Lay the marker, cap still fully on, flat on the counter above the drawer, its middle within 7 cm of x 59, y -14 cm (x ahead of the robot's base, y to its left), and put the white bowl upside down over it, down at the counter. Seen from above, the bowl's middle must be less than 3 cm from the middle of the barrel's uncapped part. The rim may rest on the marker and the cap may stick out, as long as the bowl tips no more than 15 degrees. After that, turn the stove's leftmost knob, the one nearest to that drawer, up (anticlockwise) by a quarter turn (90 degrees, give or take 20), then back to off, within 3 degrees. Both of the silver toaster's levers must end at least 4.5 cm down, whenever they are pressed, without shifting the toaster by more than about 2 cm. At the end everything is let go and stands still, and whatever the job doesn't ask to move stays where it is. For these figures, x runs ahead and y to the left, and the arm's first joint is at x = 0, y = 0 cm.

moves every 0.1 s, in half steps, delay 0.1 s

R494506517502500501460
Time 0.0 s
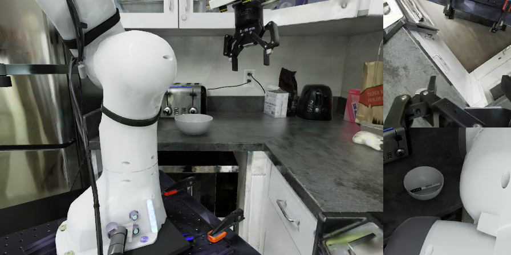C515 R538505412504597478423517562088e446423348

R486514536502500501460
R470530581506500501460
R455546623509502500470
R443558655511502501479
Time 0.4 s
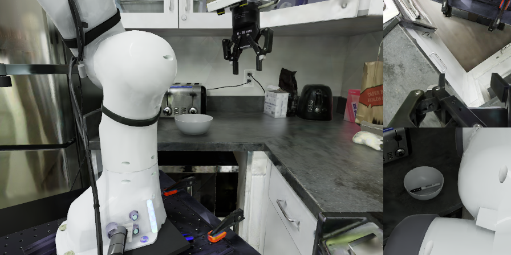C515 R536507418504598479423516561061e447422350

R438566670510504503489
R440566676512504504500
R442564679512504504500
R443562682512506506500
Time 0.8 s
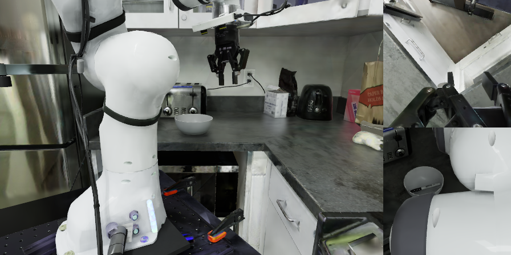C515 R526517441504599484422513561045e454420357

R442562684512506506500
R441562686512506506500
R440564687512506506500
R440564687512506506500
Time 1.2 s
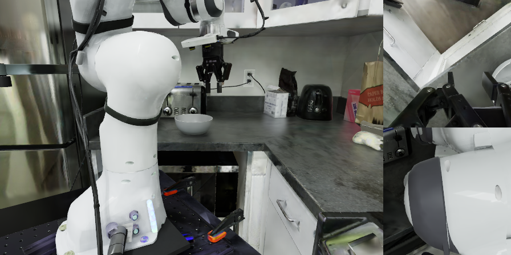C515 R517527466503600491422508563045e465419370

R443566686511504505500
R448564680509504505500
R451562675509504505500
R466548642507504504500
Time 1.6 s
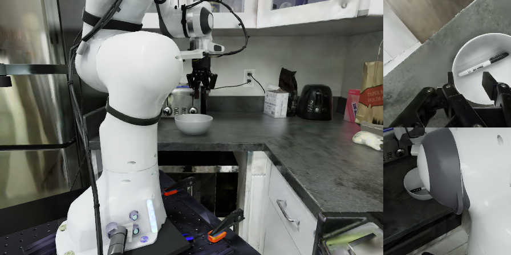C515 R508535488501600496423503563045e476422384

R479536608505504503500
R492520568
R500506540
R503496524
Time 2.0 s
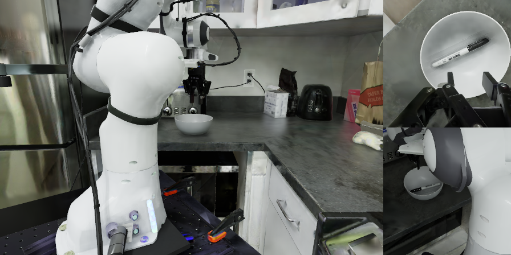C515 R503542505499600499423499563045e484428397

R503494515
R502494510
R501496507
hold
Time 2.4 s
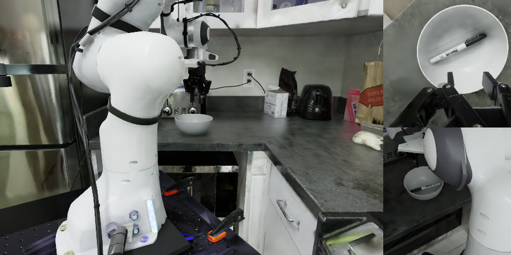C515 R503541507499600500423499564045e485429398

hold
hold
R502502496
R502500496
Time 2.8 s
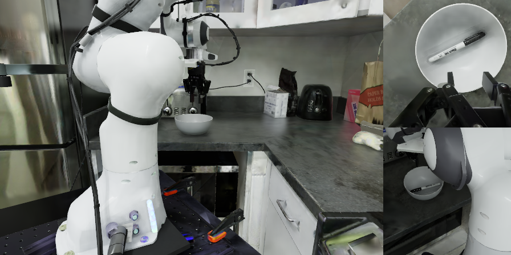C515 R503542508500600500424499565045e485429398

hold
hold
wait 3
R498508495500514500500
R498516495501528498500
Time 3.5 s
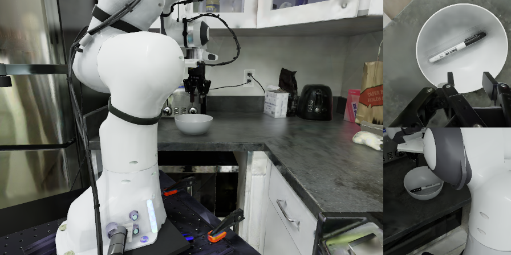C515 R503542508500600500424500565045e485429398

R494538490500560496500
R489558486501588494500
R486576484504610493500
R486586484506622492500
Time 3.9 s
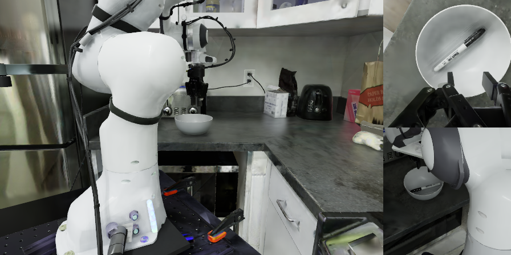C515 R503546506502600498449503586045e484430400

R488590485506618492500
R489588486508612493500
R494586490507582495500
R496584494506556496500
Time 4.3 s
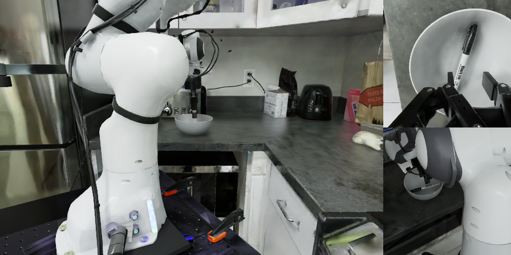C515 R501558504505600497505503600045e484432404

R499568497505530498500
R500556500506516501500
R499534502506508501500
R497518501506504501500
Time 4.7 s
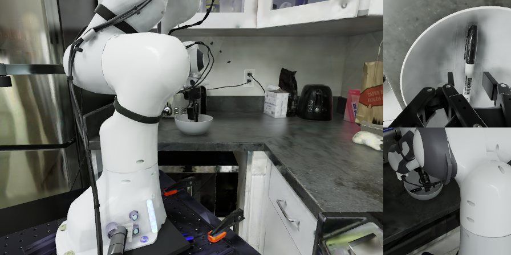C515 R501568503506600496523503597045e484435408

R497508501506502501500
R495502502
R496502500
R496504500
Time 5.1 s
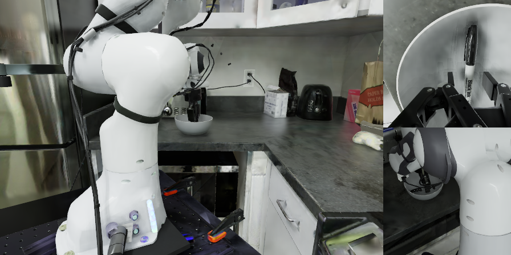C515 R501569503506600496524502597045e485436409

R495504497
R496502495
R498500495
R500496496
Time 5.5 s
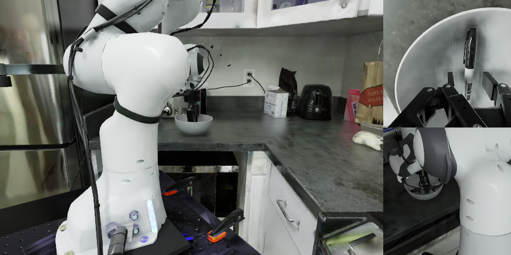C515 R501570503505600498524500597045e485436409

R502494496
R502494496
R501494498
R501496498
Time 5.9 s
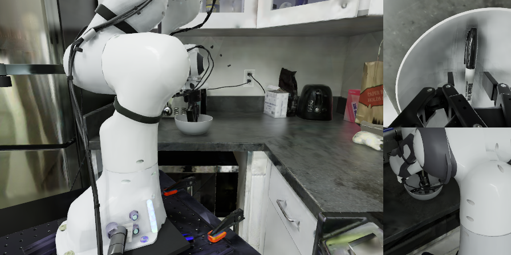C515 R501570503505600499524500597045e485435409

hold
hold
R501500498498500499460
R501500498500500500460
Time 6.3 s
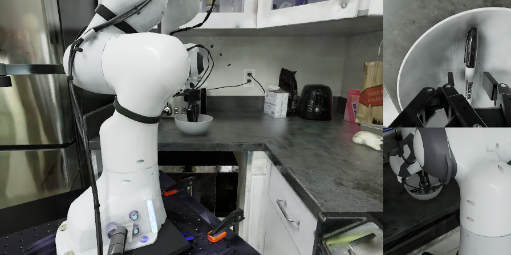C515 R501570503506600499524500597044e485435408

R501500498500500500460
R500500500500500500468
R500500500500500500477
R500500500500500500487
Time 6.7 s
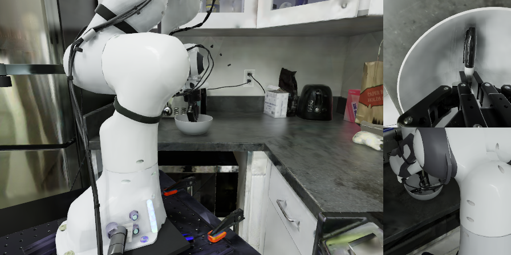C515 R501570503506600499524500597012e485435408

R500500500500500500490
R500500500500500500490
R500500500500500500490
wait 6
R500498500
R500496500
R500470500
R500444500
R503406495
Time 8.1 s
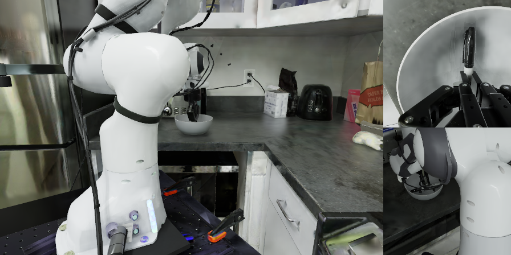C515 R501568503506600499524499597010e484434407

R504380488497496501490
R527388464496480503490
R552408441495466504490
R589450409495450506490
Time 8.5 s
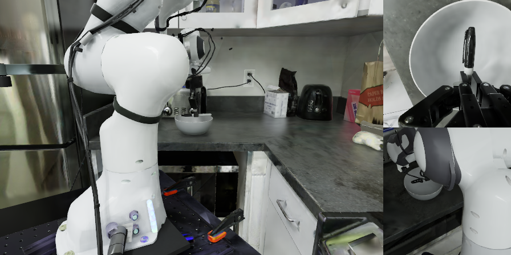C515 R503555503508600500524498597010e482430401

R614484383495438506490
R625504369495430506490
R630510369497428505490
R628510372499426506490
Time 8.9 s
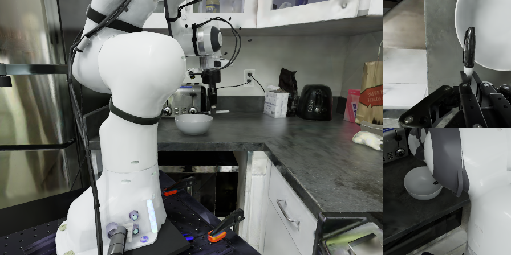C515 R523550485506600498494502600010e482425390

R625506378502424505490
R625504382502424505490
R626502385502424505490
R630502387503424504490
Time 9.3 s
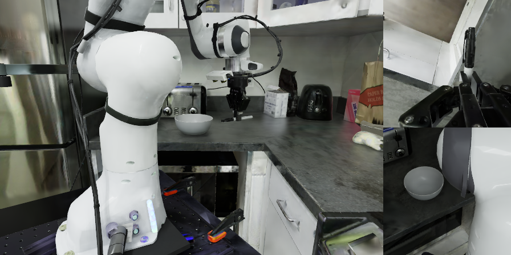C515 R544551465504600498459504591010e484423383

R631504389504422505490
R632504390504422505490
R636506392503424504490
R639508396503424504490
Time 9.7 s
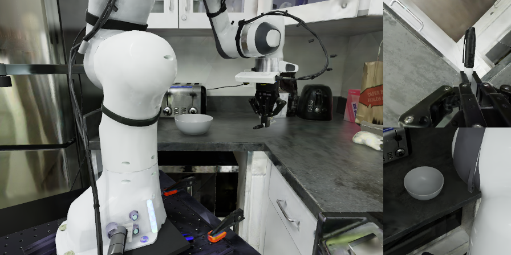C515 R565552444502600499429502570010e488423379

R645510401503424504490
R646518408502424505490
R645524410499426506490
R620550433499440506490
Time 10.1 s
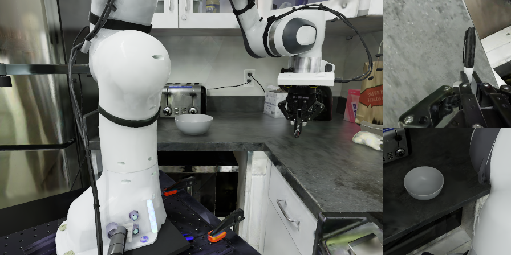C515 R584552425503600500409503541010e494424376

R594574456501454507490
R560596488501470507490
R538606508502480505490
R529594522504486502490
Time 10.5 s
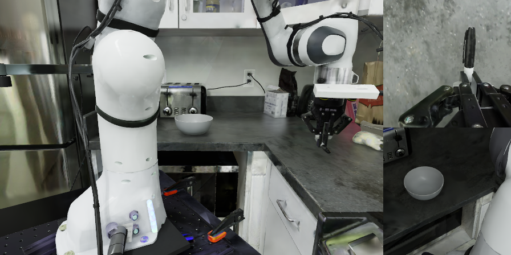C515 R595559415500600499403501523010e503428377

R525576522504490500490
R525550522503492499490
R523532521503494499490
R523518521503494499490
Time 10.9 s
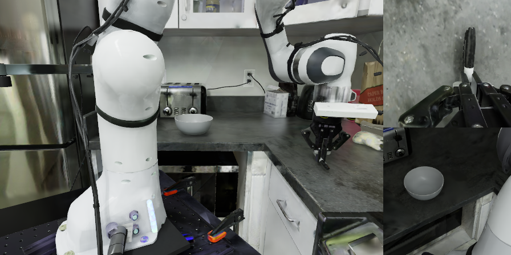C515 R596571415499600498402499520010e510433380

R521512520503494499490
R521510520504494497490
R520510519503494499490
R518510518503494499490
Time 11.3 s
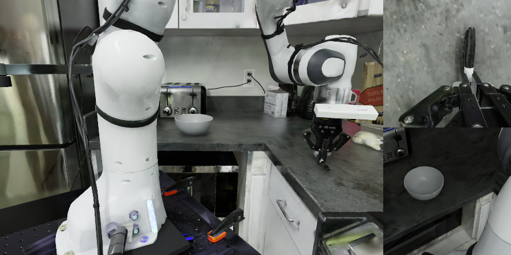C515 R596571415499600498402500520010e511433380

R518510518503494499490
R516510517503494499490
R512510513
R507506508
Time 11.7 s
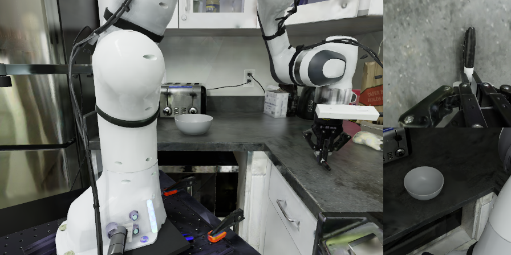C515 R598572417500600499402500518010e512434381

R503502504
hold
R499496497
R497496496
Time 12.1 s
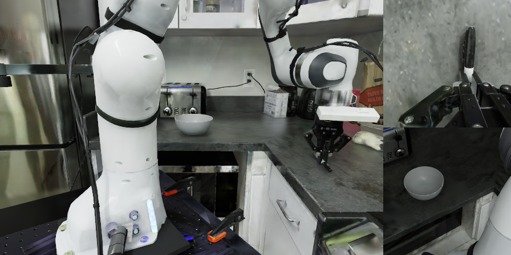C515 R599573418500600500402500517010e513435382

R497496496
R497496496
R497496496
R497496496
R497496496
R497496496
R496496498
R496496498500500500524
R496496498500500500524
R495490497500500500524
R495482497500500500515
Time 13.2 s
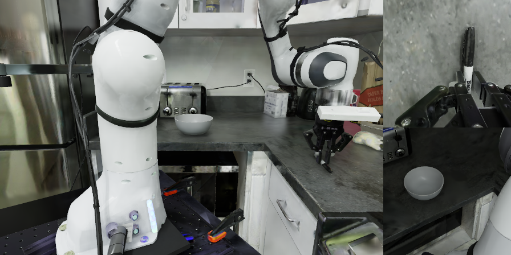C515 R599573417500600500402500517024e513435381

R491452500500500500505
R489424503
R463408528504500502500
R441404550507498504500
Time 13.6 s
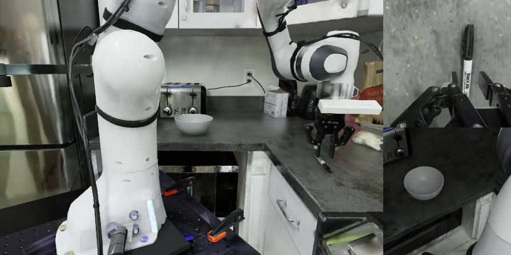C515 R600568418501600500402501517035e511434381

R406424587514498503500
R381446614516496504500
R365462629519496503500
R363470632520496501500
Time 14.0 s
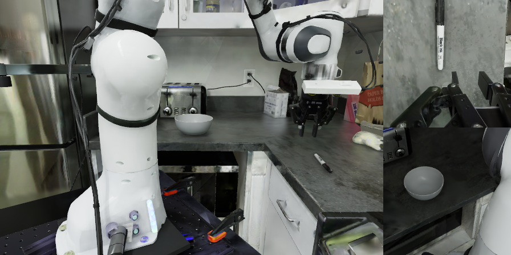C515 R589555433501600509401500514035e500427379

R368472630521498499500
R374472629521500497500
R376470628521502497500
R377470630520502497500
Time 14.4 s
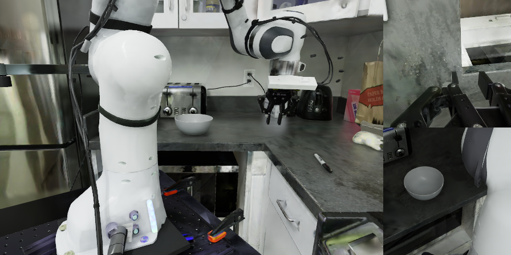C515 R571551452500598519401498510035e491424379

R379470631520502497500
R380470634521502497500
R382470635521502497500
R382470635521500499500
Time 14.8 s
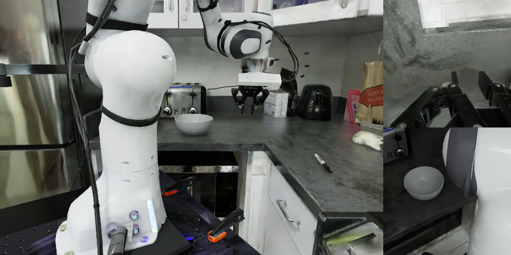C515 R549546476501595532400498507034e484423381

R383470638521500499500
R383470640522500500500
R385470646524500501500
R386474653524500501500
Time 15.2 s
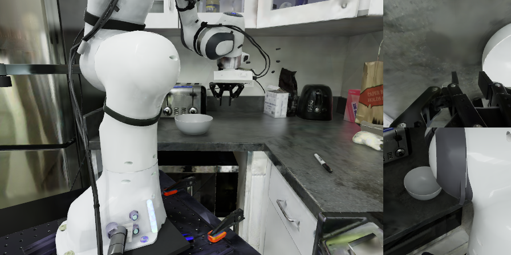C515 R530540496502590543400500504034e480423384

R388476658523500503500
R388480663522500505500
R388482667522500505500
R389482670523500503500
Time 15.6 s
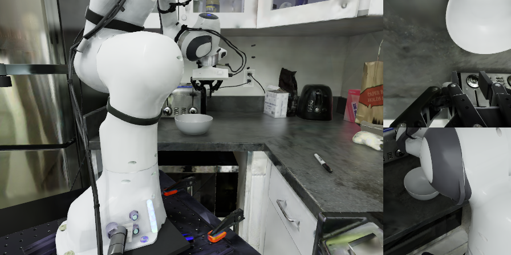C515 R514535514502585552400501502034e479424388

R400488656522500505500
R415492641520500506500
R448500602513500505500
R476504573507502504500
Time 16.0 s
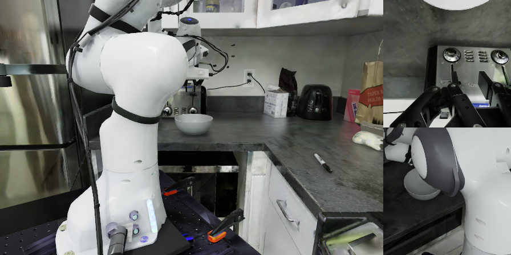C515 R495531535500578562400501499034e479428399

R496506547
R503506533
R502506526
R500508522
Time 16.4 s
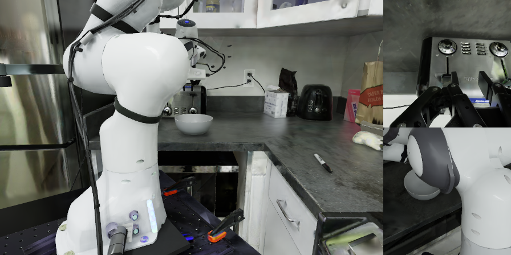C515 R493530540500577564400501499034e479430402

R498510521
R500510518
R500508513
R501504507
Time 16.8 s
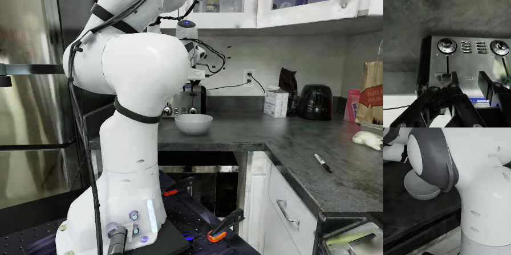C515 R493531542500577564400500500034e480431404

hold
hold
R501496498
R499498497
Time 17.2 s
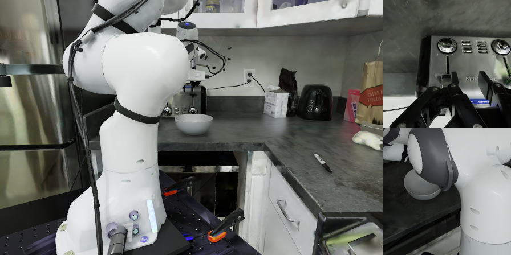C515 R493532543500577564400500500034e480432405

R500498496
R500498496
R500498496
R500498496
R500498496
R500498496
R504500509500500500466
R511502523500502500466
R521506556500504500468
R528512586500506500478
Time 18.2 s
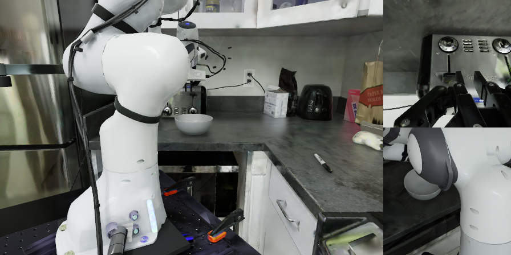C515 R494531544500577564400500500022e480432405

R527528597499504502488
R526544599
R517566576496502503500
R513580554
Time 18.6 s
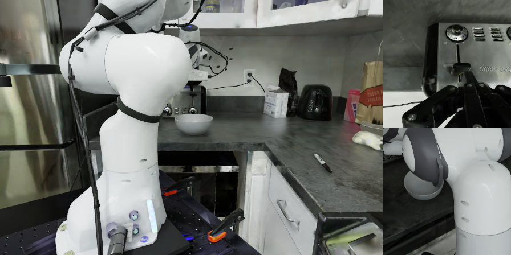C515 R498533554503576565400501503000e481437413

R505588534
R502588523
R501580521
R499574520
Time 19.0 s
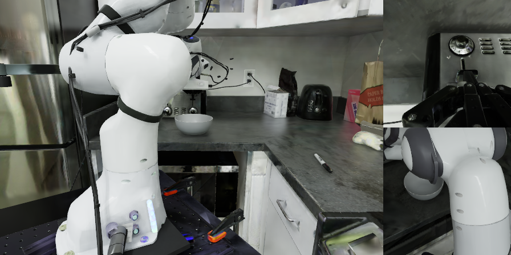C515 R499543557503577563400500504000e482443419

R499556520
R499536520
R492506516
R486490513
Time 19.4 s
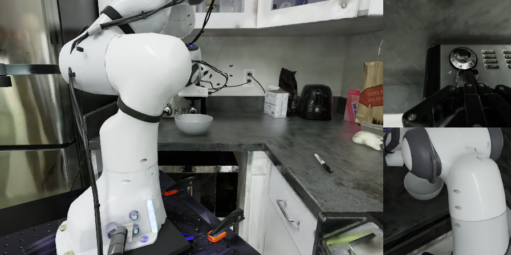C515 R499550557503577563400500505000e483447422

R453456512
R421424509
R383404505
R359396500
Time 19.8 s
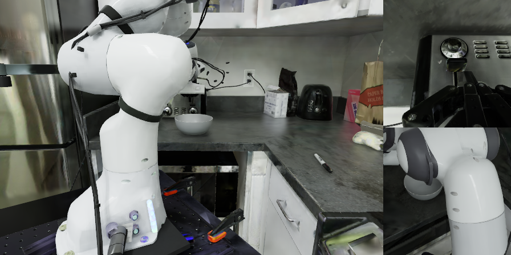C515 R495547560503576565400500504000e481446422

R360422493
R370450490495500502500
R407494488493502501500
R438524489491502500500
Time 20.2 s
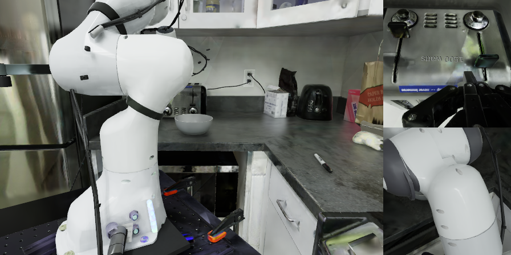C515 R470531563502575567400500503000e465440418

R475556487492502498500
R497574492494502499500
R507590495
R509594500
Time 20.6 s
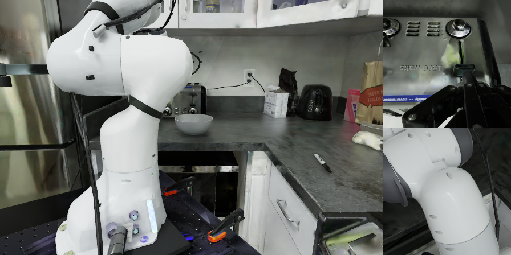C515 R464534561502576565400499503000e461441418

R506592501
R504588500
R504566502
R504542502
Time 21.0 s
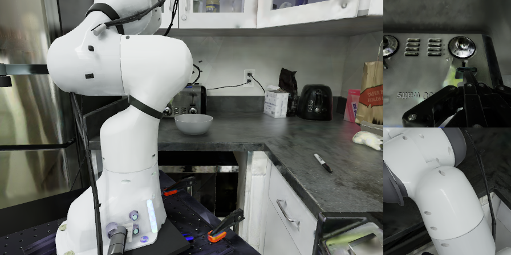C515 R464545561503576565400501504000e461445422

R503524504
R503514504
R503514504
R503514504
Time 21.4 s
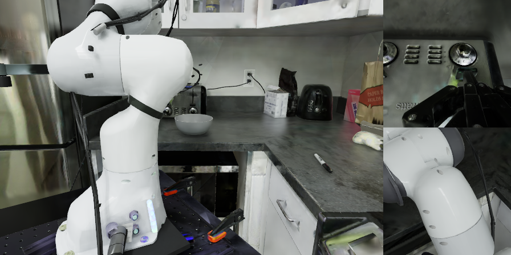C515 R465549561503576565400501504000e461447424

R503514504
R501514503
R501514503
R502514501
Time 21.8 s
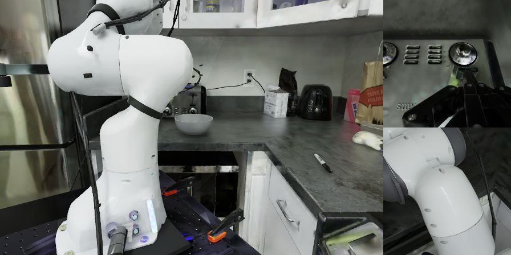C515 R465549561502576565400499504000e462447424

R500512500
R501512498
R501512498
R499512497
R503504486496500498540
